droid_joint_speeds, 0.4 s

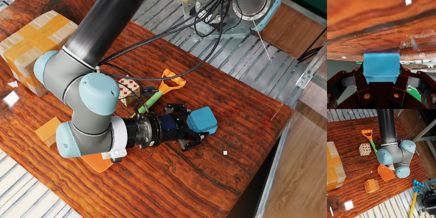R joints -3 -48 76 -57 -67 14, 417 225 24, -78 44 -45, -49 -87 0, 65. Camera 774 341 745, -40 -28 -87, -62 78 4

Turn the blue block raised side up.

[0.00, 0.00, -0.01, 0.01, 0.00, 0.01, 0.00]
